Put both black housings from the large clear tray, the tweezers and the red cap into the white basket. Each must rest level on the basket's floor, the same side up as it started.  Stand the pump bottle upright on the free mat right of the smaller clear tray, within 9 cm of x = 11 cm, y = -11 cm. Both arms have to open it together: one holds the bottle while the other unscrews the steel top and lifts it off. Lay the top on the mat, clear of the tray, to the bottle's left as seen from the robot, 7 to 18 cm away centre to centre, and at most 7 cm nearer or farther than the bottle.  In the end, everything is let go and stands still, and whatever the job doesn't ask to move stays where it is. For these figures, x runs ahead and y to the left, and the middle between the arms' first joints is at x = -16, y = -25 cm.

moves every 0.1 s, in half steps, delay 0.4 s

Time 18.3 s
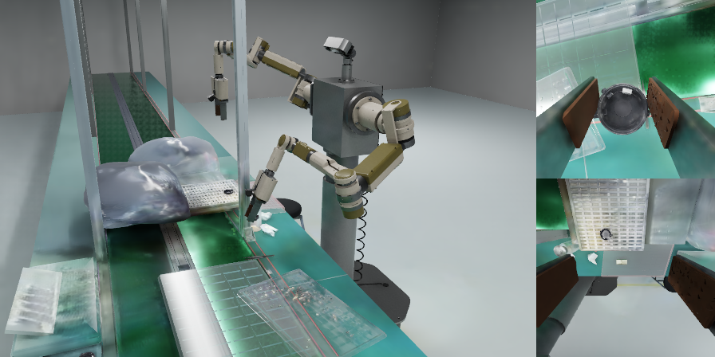C520 R448619777501600500467500594084 L483684643459589481482513598044

L595486699535528491490
L626462753548536490490
L611456690538528490490
L547480572515510495490
L509498512
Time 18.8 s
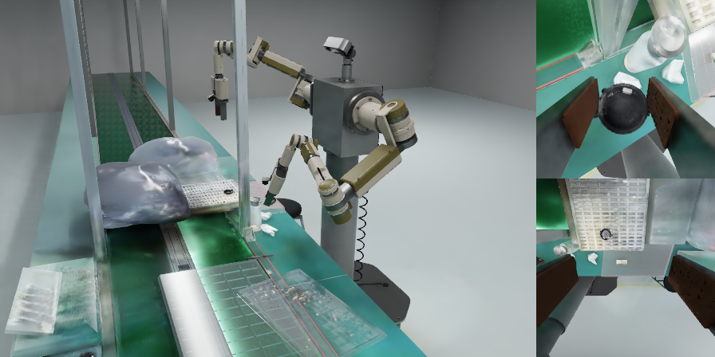C520 R448619777501600500467500594084 L502691708467590528516476596044

hold
hold
hold
L489502502499500504490
L454510511497496509490
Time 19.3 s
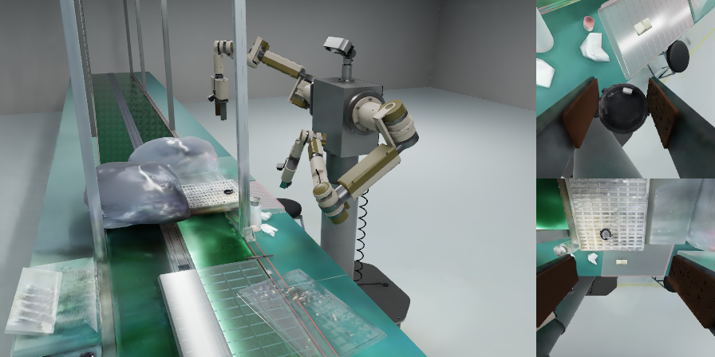C520 R448619777501600500467500594084 L518685738478583551528456585044

L416520521496492518490
L389526526491490524490
L372530525487488529490
L370530526485488531490
L378528520480488531490
L392524517477488530490
L413520512478490526490
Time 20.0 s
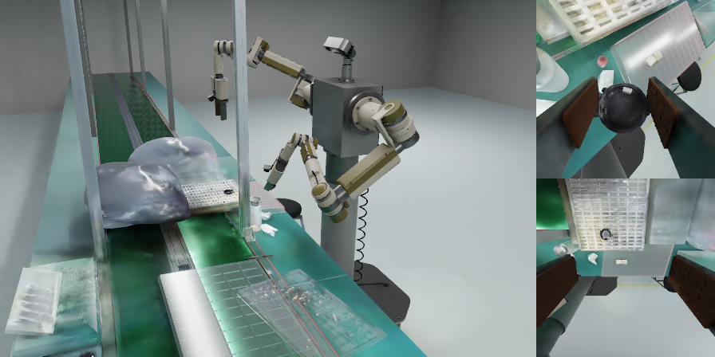C520 R448619777501600500467500594084 L497690741461581543528466590044

L433512508479494522490
L453508507481496517490
L476504506490498509490
L492502504
hold
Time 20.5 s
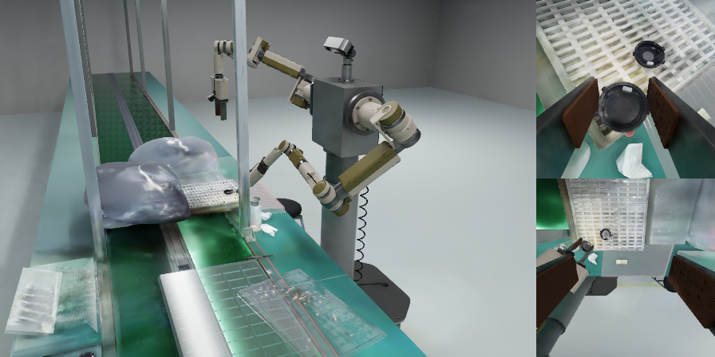C520 R448619777501600500467500594084 L467696745435573522524492597044

hold
hold
hold
L500508500
L500516500
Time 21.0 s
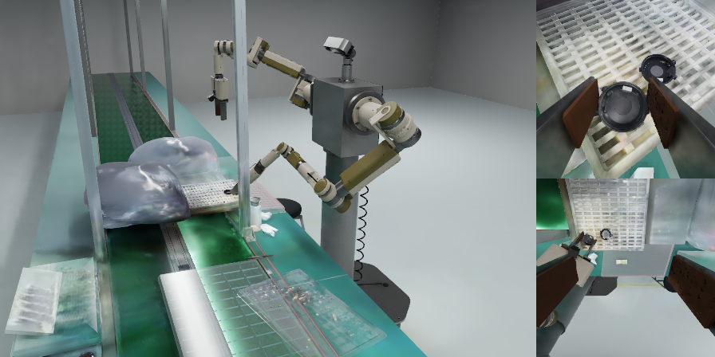C520 R448619777501600500467500594084 L462697745431570517523500597044

L502520501
L501520498
L501516498
L500510500
L500506500500500500514
L500502500500500500511
hold
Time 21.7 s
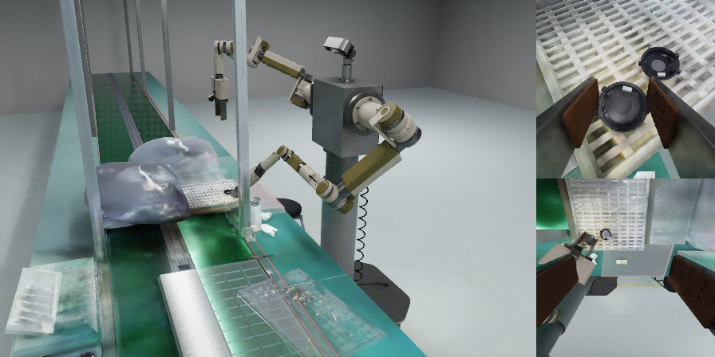C520 R448619777501600500467500594084 L462700746431570517523499597044

hold
hold
hold
L514480496499500497500
L525458494497502497500
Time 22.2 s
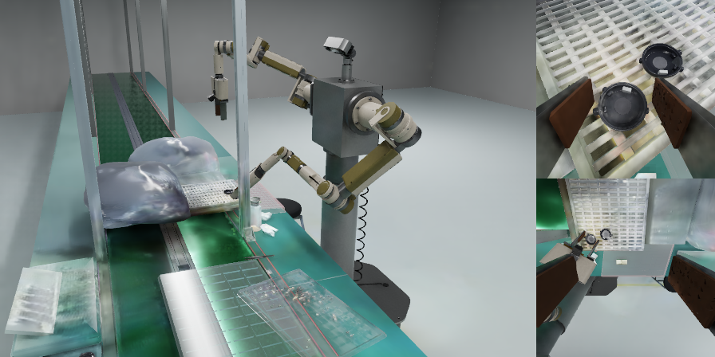C520 R448619777501600500467500594084 L462702746431570517523499597055

L548442483491510495511
L568436471486516493511
L570438465484520490500
L572440460484524490500
L566440458484528490500
L558446455484530490500
L551446452484530492500
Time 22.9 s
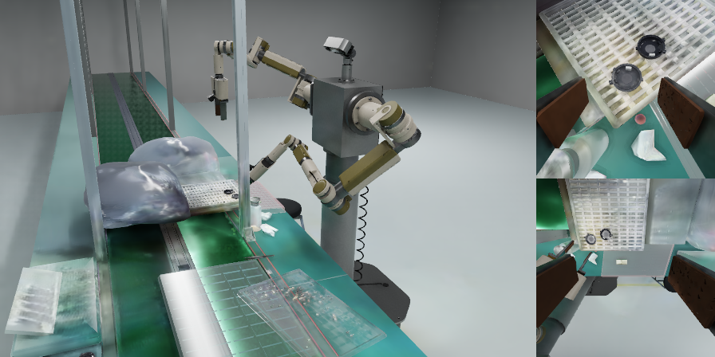C520 R448619777501600500467500594084 L475690741437576516532506595066

L552446450482530491500
L554442445482528491500
L554438438482526491500
L546444442484518490500
L540450448488510492500
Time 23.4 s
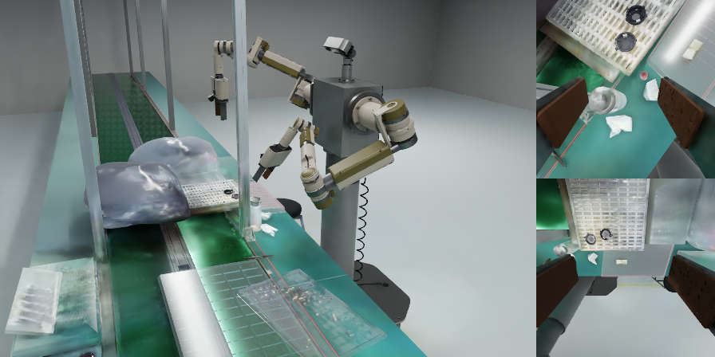C520 R448619777501600500467500594084 L493675729450585520558515580066

L519470471494506498500
L499490491
hold
hold
hold
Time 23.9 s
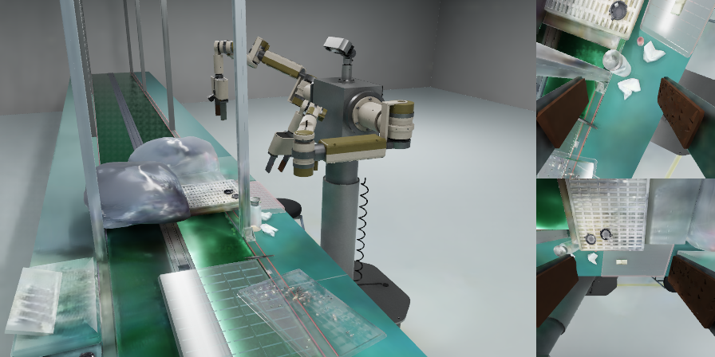C520 R448619777501600500467500594084 L507662716462591516573519566066

L499502496
L493504485496502499500
L485506469494504498500
L479508452492504497500
L475510438491506497500
L474514425489508496500
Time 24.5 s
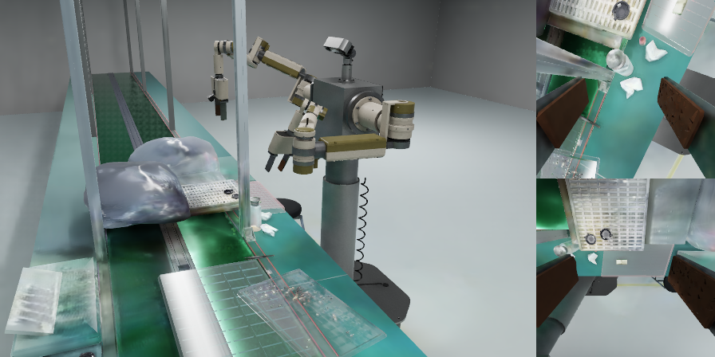C520 R448619777501600500467500594084 L506662714462591515573520565066

L472518412487510493500
L473518403488512492500
L476520394488512492500
L481522385488512492500
L490524380489512490500
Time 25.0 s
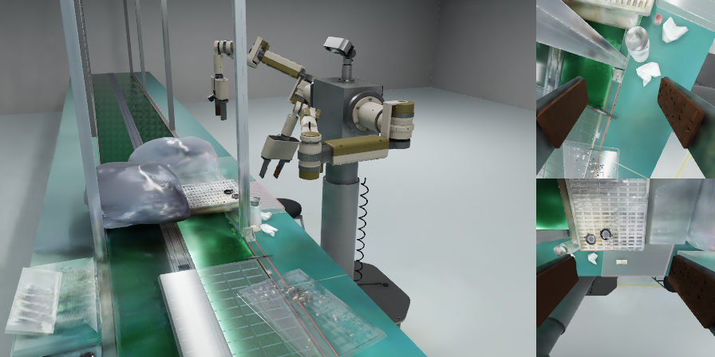C520 R448619777501600500467500594084 L500664699466593510579523557066

L497526378489514488500
L504526376489516488500
L510526376492516487500
L519524381494514487500
L526522384494514487500
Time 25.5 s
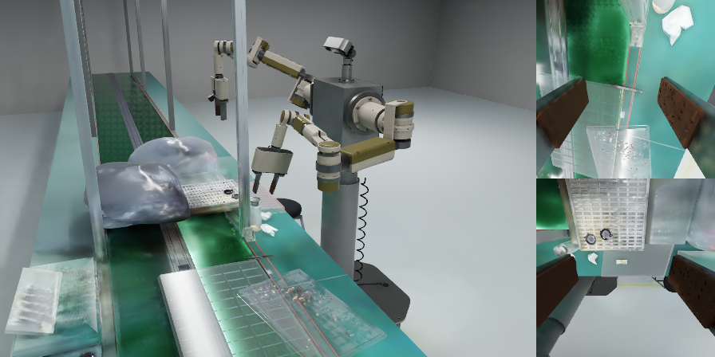C520 R448619777501600500467500594084 L495670669475597503588522542066

L530522392496516486500
L533522401498514487500
L537518409500512489500
L538516418501512492500
L536514430501510492500
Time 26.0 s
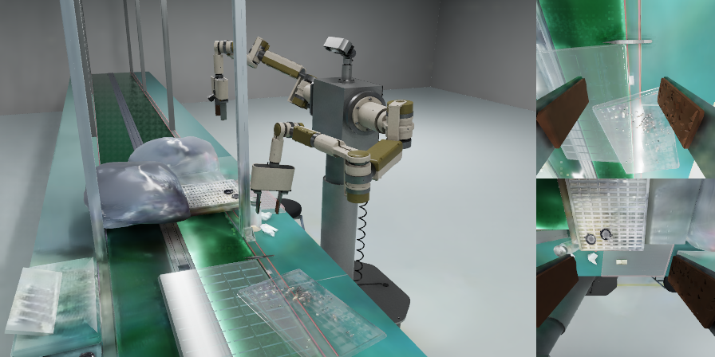C520 R448619777501600500467500594084 L500677638487599499596513524066

L532512441501508492500
L525508454502506494500
L520506469501504496500
L511504481
L505500493
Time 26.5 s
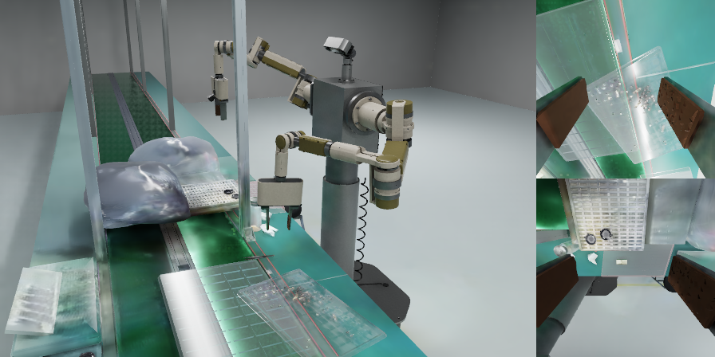C520 R448619777501600500467500594084 L509682616497600499599504511066

hold
hold
hold
hold
R501510496502500501500
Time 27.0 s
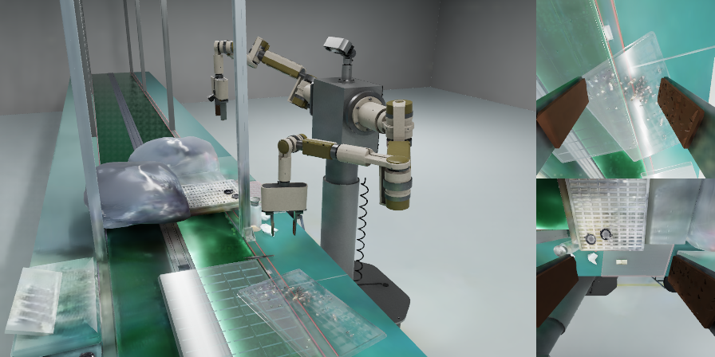C520 R448619777501600500467500594084 L513683610499600500600501509066

R502536488509502499500
R507574475515502499500
R516608461522502499500
R529634453524500498500
R551654442524496498500
R575666433522494499500
R601670426515490499500
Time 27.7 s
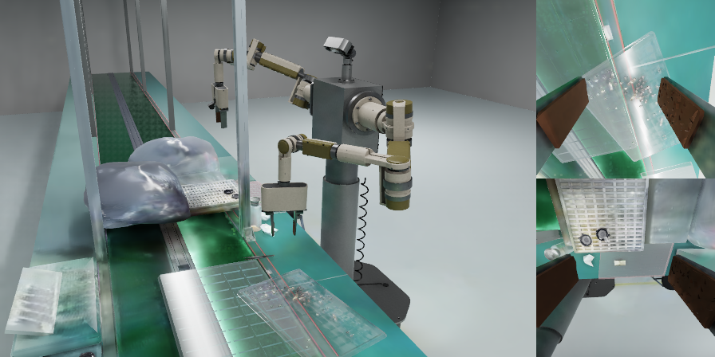C520 R449630774501600508469492595084 L513683610499600500600501509066

R627664422508488496500
R652650420499488496500
R668626422494490494500
R673602426491492490500
R663574435489494490500
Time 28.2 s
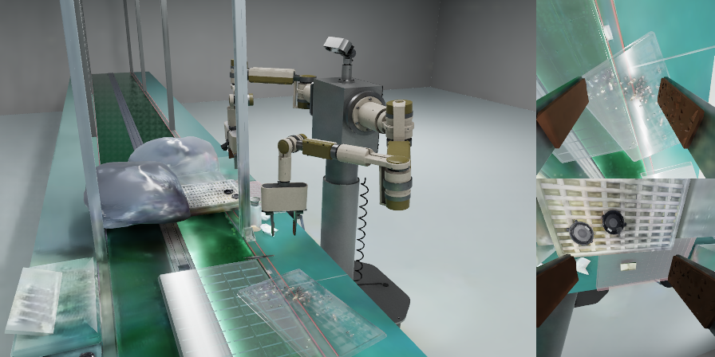C520 R467672756500597526467475591084 L513683610499600500600501509066

R646548448488496487500
R611528463489498490500
R565514479494498494500
R526504492
R505502498
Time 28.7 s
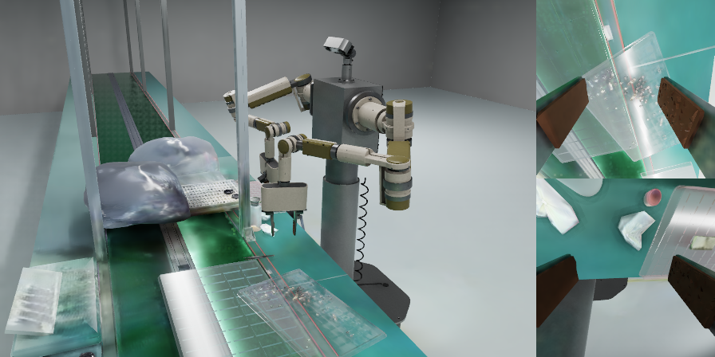C520 R508700737504598519460485590084 L513683610499600500600501509066

hold
hold
hold
R499502491
R494508468498502499500
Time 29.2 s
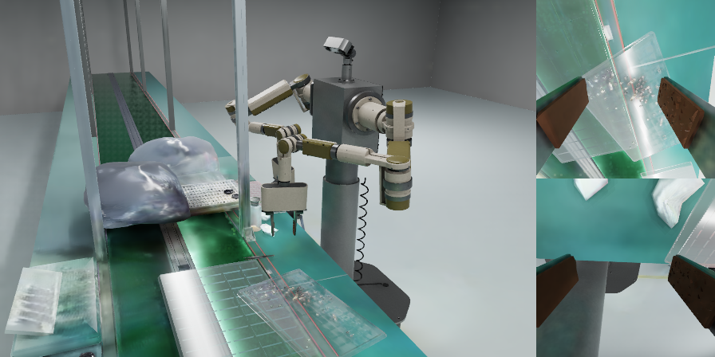C520 R520702733508599514458490590084 L513683610499600500600501509066

R488518438494504498500
R483526411491506497500
R478530390488506498500
R468534374487506500500
R465534365487506500500
R462532361485508501500
R458530362484508503500
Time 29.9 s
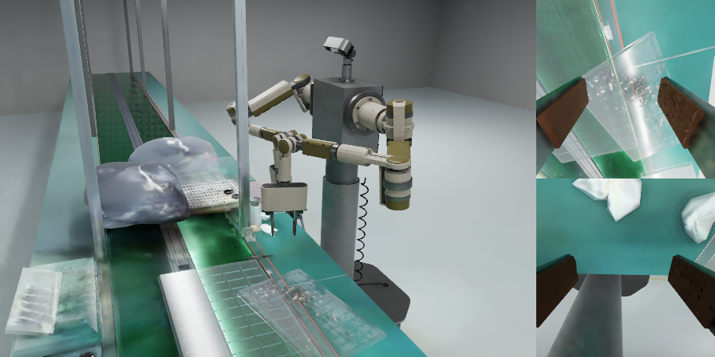C520 R517707717510599509462496592084 L513683610499600500600501509066

R458526368483506505500
R458520379485504505500
R460516392487504506500
R464512411487504506500
R470508430490502505500
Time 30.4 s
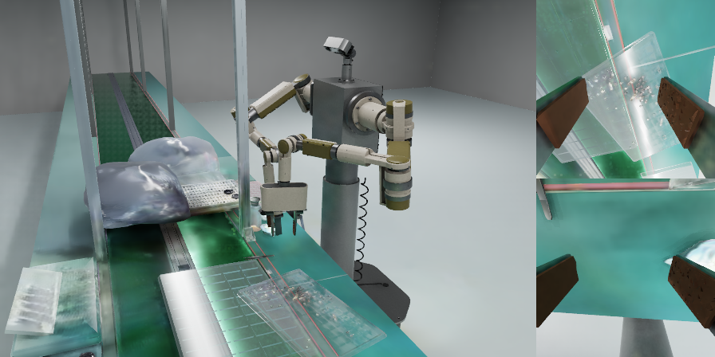C520 R506716680509599493468509594084 L513683610499600500600501509066

R478506450494502504500
R489502473497502503500
R495500490
hold
hold
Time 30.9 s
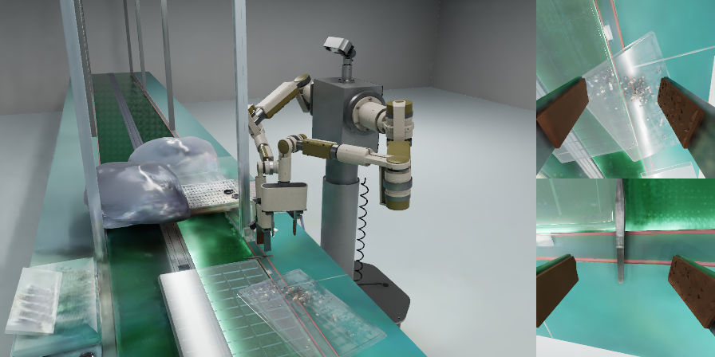C520 R496720655504598482471518594084 L513683610499600500600501509066

hold
hold
R500512500500498500460
R498524499499498497460
R498526499499500496460
R498526499499500496474
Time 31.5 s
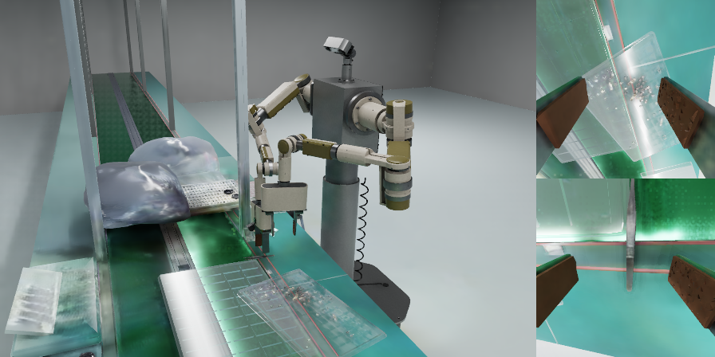C520 R495720653503598481471519594084 L513683610499600500600501509066

R498524499499500496491
R497520501
R500514500
R500510500
R500506500500500500476
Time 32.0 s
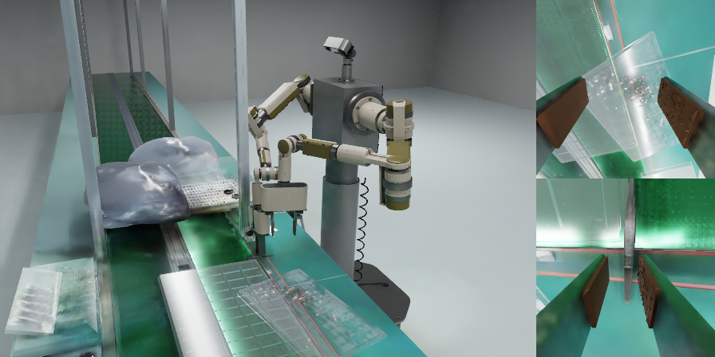C520 R493726652505598480470521593025 L513683610499600500600501509066

R500502500500500500476
R500500500500500500492
R500500500500500500492
R500500500500500500492
R513480505501500498492
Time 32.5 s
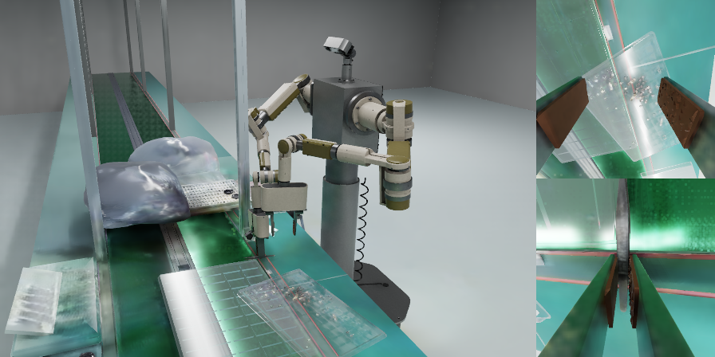C520 R493729652506598480471521593009 L513683610499600500600501509066

R527460508503500497492
R548448521506502494492
R567442532507504492492
R567440543509506493492
R560440553512510491492
R546440563513512494492
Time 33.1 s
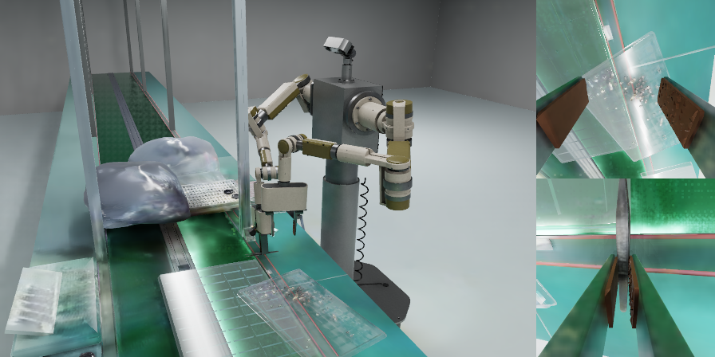C520 R499723654508598482471520594008 L513683610499600500600501509066

R534440572514514496492
R519440577516516497492
R509440582517516500492
R494440583516518502492
R488440583516520503492
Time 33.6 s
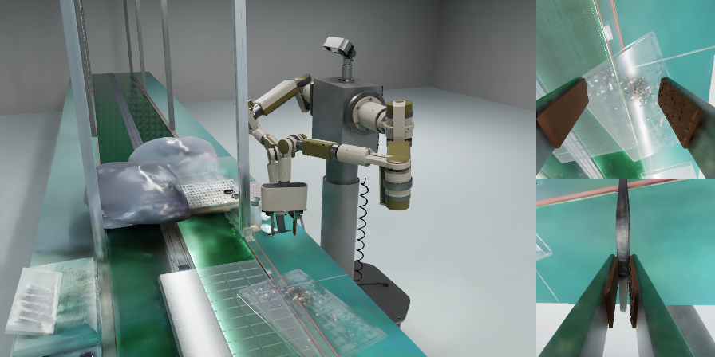C520 R515707668514599492482511598008 L513683610499600500600501509066

R479442582515522505492
R477442583515520505492
R473440582513522507492
R469438580513524507492
R469438580514524507492
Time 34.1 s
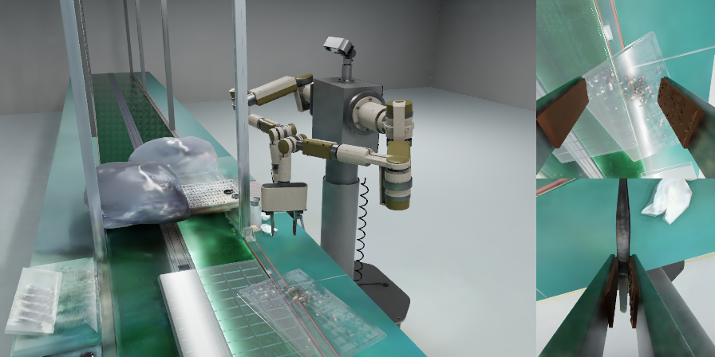C520 R516691691514599505500495600008 L513683610499600500600501509066

R470438578512524508492
R472436577509524510492
R473432575509526510492
R478432575510528508492
R479430575509530510492
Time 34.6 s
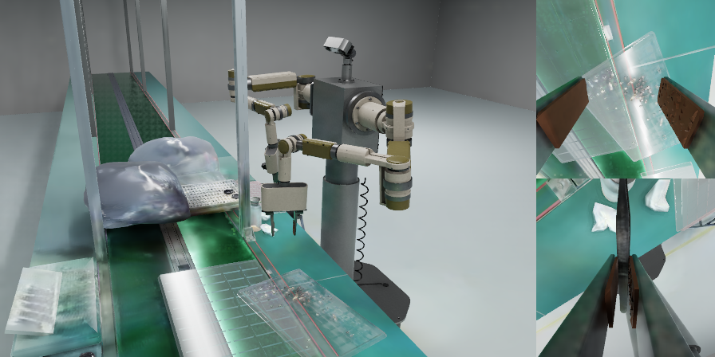C520 R510675714511598516523482596008 L513683610499600500600501509066

R485428573507530509492
R491428573506530508492
R494434566504528508492
R497442556504526508492
R498468529502514505492
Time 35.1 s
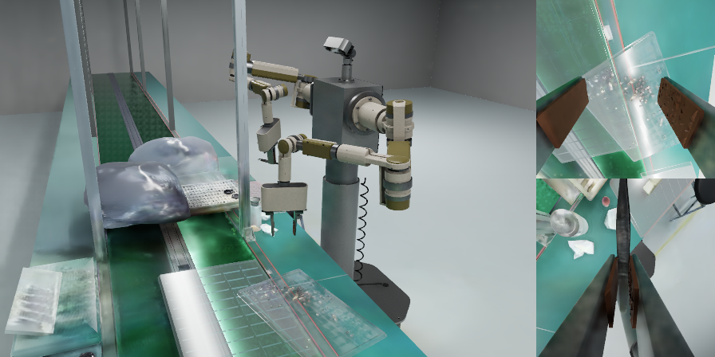C520 R505657735509597523548476584008 L513683610499600500600501509066

R496492505
hold
hold
R491504490496504499492
R466514465490514499492
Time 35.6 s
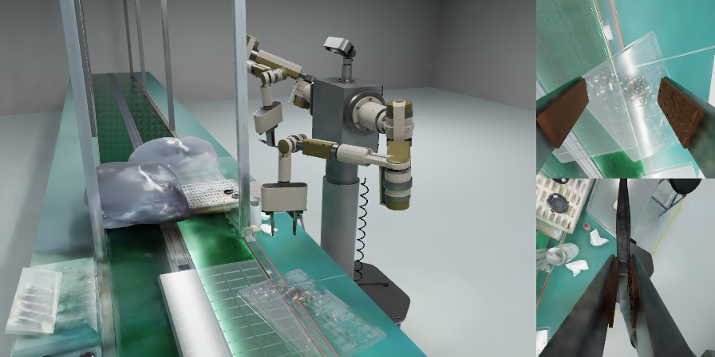C520 R505644749509596525565476571008 L513683610499600500600501509066

R427530438481528500492
R388552428477540500492
R351574436478550501492
R327600462482556502492
R312626499487558506492
R315642542497556509492
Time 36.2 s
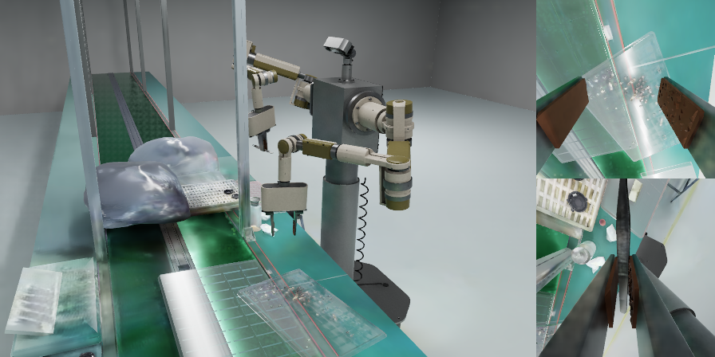C520 R497647741511598516572481566008 L513683610499600500600501509066

R333648576505552510492
R367636593507542509492
R407608588508530507492
R449568560508518503492
R485528524504508499492
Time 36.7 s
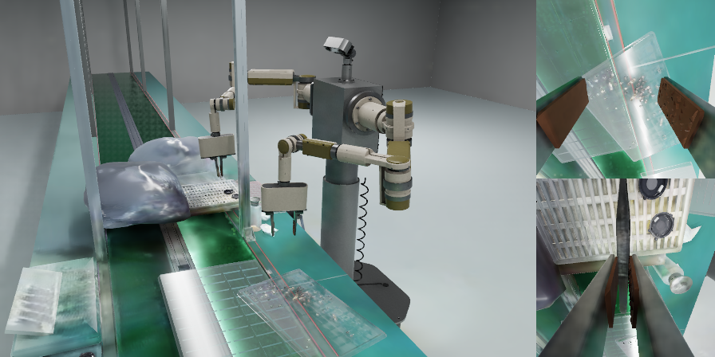C520 R444678736505600495598496520008 L513683610499600500600501509066

R499506504
hold
hold
hold
R500506500
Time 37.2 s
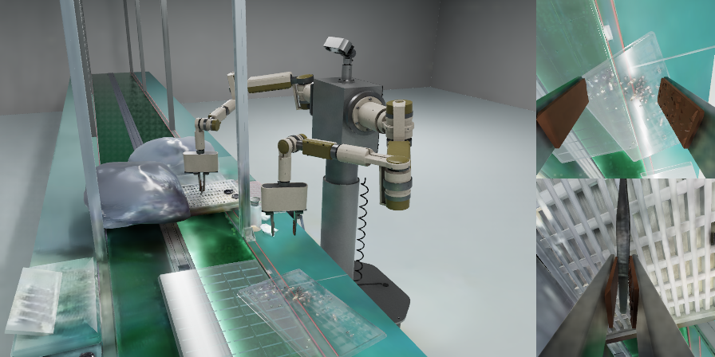C520 R426698751500600500600500499008 L513683610499600500600501509066

R500512500
R500514500
R500514500
R500516500
R502518501
R502516501
R500512500
R500506500500500500516
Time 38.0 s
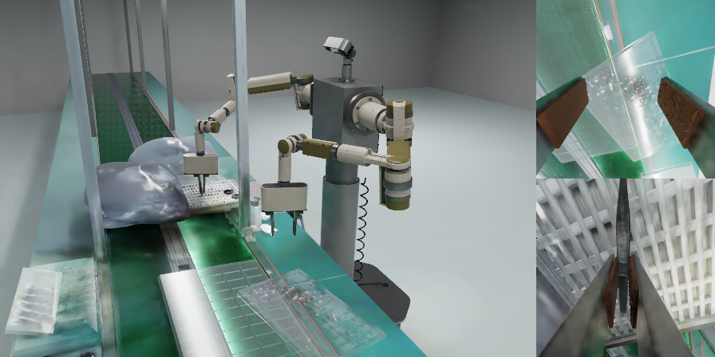C520 R426701751500600500600500499008 L513683610499600500600501509066

R500502500500500500516
R500500500500500500506
hold
hold
hold
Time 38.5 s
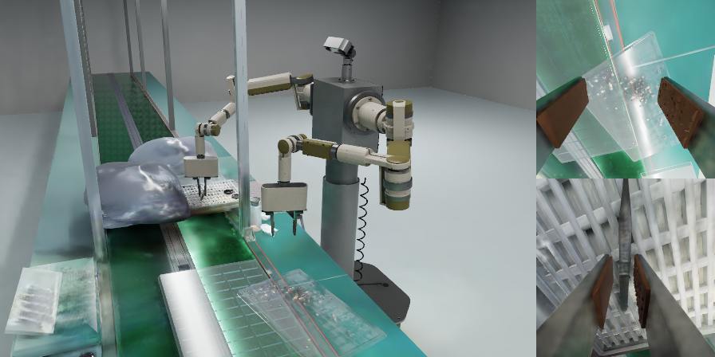C520 R426703751500600500600500499021 L513683610499600500600501509066

R509476499
R520454499499502502500
R540438484499512508540
R561430473500518513540
R570432465495520513536
R574436460493520513518
